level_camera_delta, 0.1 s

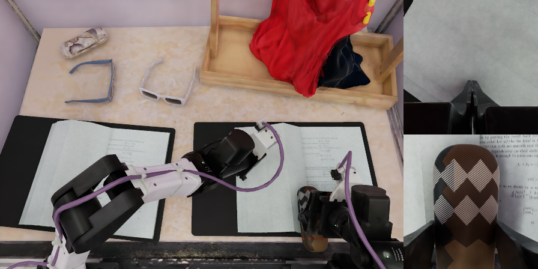R 254 792 138, -19 81 56, 97 23 -1, 61. L 117 812 297, 66 60 45, 56 0 -83, 0. Camera 841, -3 91 42, 100 3 0

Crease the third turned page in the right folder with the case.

R499499495497500501459 L489517490495501507500
